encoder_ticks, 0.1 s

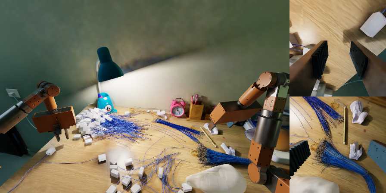R joints 157 -82 -83 -92 7 139 -15, 548 -347 158, 37 7 -93, 18 -98 -1, 88. L joints -147 -65 132 -80 -52 112 124, 587 425 52, 0 0 -100, -38 93 0, 33. Torso joints 0. Base. Camera 51 3 574, 88 0 -47, 0 -100 0
3838,1114,1102,1001,2131,3626,1881,88,372,1311,3551,1139,1454,3323,3454,33,0,0,0,2048

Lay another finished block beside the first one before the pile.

3838,1114,1102,1001,2131,3626,1881,88,365,1292,3545,1166,1466,3323,3402,33,0,0,0,2048
